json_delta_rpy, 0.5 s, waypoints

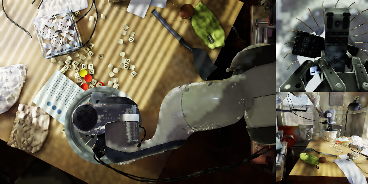R 650 155 90, -6 9 -99, 83 56 0, 43. Camera 533 94 1313, 0 -4 -100, -100 -1 0

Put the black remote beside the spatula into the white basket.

{"arm": {"position": {"x": -0.7, "y": -1.1, "z": 27.4}, "rotation": {"roll": -0.6, "pitch": -0.4, "yaw": 0.0}, "grip": 0.73}}
